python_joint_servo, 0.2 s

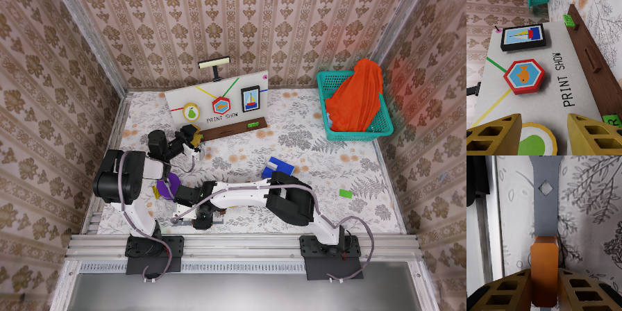R joints 75 125 91 -43 -8 -14, 87 147 17, -9 24 -97, 100 2 -9, 18. L joints -8 102 32 56 39 94, 404 165 125, 70 -69 -19, -19 7 -98, 36. Camera -165 4 949, 49 2 -87, 0 -100 -3
right.servo_j([1.302, 2.189, 1.588, -0.754, -0.143, -0.238])
right.gripper.move(0.018)
left.servo_j([-0.133, 1.781, 0.565, 0.982, 0.677, 1.648])
left.gripper.move(0.036)

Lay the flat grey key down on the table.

right.servo_j([1.302, 2.184, 1.581, -0.741, -0.133, -0.241])
right.gripper.move(0.005)
left.servo_j([-0.133, 1.779, 0.565, 0.980, 0.677, 1.648])
